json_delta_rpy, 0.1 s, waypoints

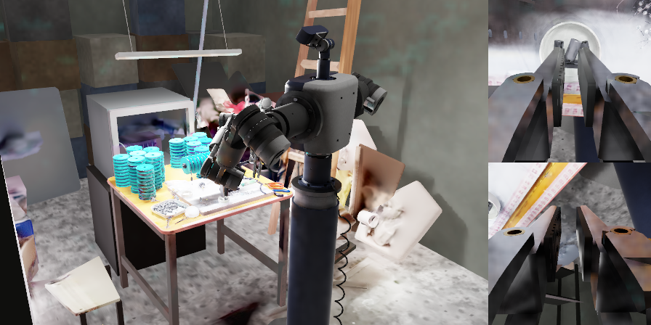R 354 -123 109, -20 50 -84, -93 -36 0, 12. L 446 -8 38, 0 0 -100, -27 -96 0, 10. Camera -710 1447 860, 55 -76 -34, -81 -58 0

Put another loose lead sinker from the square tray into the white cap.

{"right": {"position": {"x": 0.1, "y": 0.0, "z": 0.0}, "rotation": {"roll": -0.1, "pitch": 0.5, "yaw": -0.4}, "grip": 0.17}, "left": {"position": {"x": -1.2, "y": 0.0, "z": -3.3}, "rotation": {"roll": 0.2, "pitch": 0.3, "yaw": -0.1}, "grip": 0.09}}
